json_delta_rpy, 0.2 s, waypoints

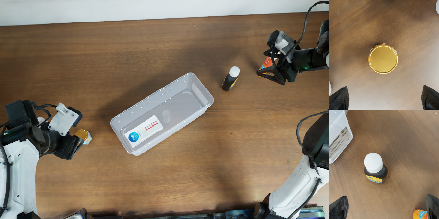R 441 -295 174, 33 62 -71, 88 -47 0, 70. L 258 297 102, 30 -20 -93, -52 -85 2, 67. Camera 36 25 893, 36 -1 -93, -5 -100 0

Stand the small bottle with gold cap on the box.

{"right": {"position": {"x": 16.3, "y": -51.2, "z": 8.0}, "rotation": {"roll": 0.4, "pitch": -0.4, "yaw": -10.8}}, "left": {"position": {"x": 6.4, "y": 0.8, "z": -1.9}, "rotation": {"roll": 2.0, "pitch": 0.3, "yaw": 0.5}, "grip": 0.69}}
